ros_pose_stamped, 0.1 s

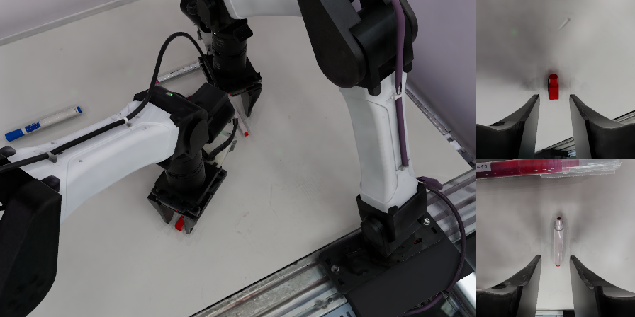R 343 -219 32, 2 1 -100, -8 -100 -1, 33. L 192 -38 27, 0 0 -100, -82 -57 0, 34. Camera -110 6 718, 45 -23 -86, -46 -89 0
right_pose: {position: {x: 0.3433, y: -0.2192, z: 0.0318}, orientation: {x: -0.999, y: 0.039, z: -0.011, w: 0.006}}
right_gripper: {position: 0.0327}
left_pose: {position: {x: 0.1919, y: -0.0379, z: 0.0267}, orientation: {x: -0.886, y: 0.464, z: 0.000, w: 0.002}}
left_gripper: {position: 0.0343}

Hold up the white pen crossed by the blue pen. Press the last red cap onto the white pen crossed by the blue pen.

right_pose: {position: {x: 0.3407, y: -0.2213, z: 0.0135}, orientation: {x: -0.999, y: 0.045, z: 0.006, w: 0.000}}
right_gripper: {position: 0.0331}
left_pose: {position: {x: 0.1939, y: -0.0389, z: 0.0126}, orientation: {x: -0.885, y: 0.466, z: -0.002, w: 0.001}}
left_gripper: {position: 0.0335}
